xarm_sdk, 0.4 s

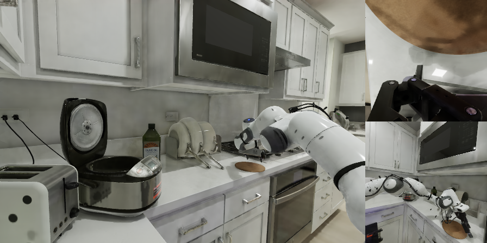R 675 -561 21, 15 -50 -85, 96 29 0, 86. Camera -9 569 385, 80 -59 -8, -59 -81 2
arm.set_servo_cartesian([675.5, -560.7, 20.9, 179.8, 31.7, 106.7])
arm.set_gripper_position(843)

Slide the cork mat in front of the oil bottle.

arm.set_servo_cartesian([674.9, -560.1, 13.4, 180.2, 31.8, 107.3])
arm.set_gripper_position(850)
